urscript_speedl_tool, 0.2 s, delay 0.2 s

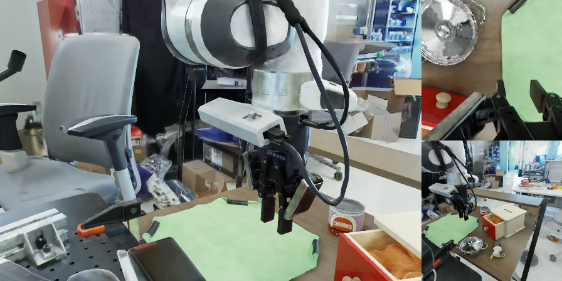R 95 259 474, -2 100 0, -51 -1 86, 36. Camera 371, 0 28 96, 100 0 0

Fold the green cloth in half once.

speedl(in_tool([0.001, 0.001, -0.005, 0.00, -0.01, 0.01]), a=5)
rq_move(152)
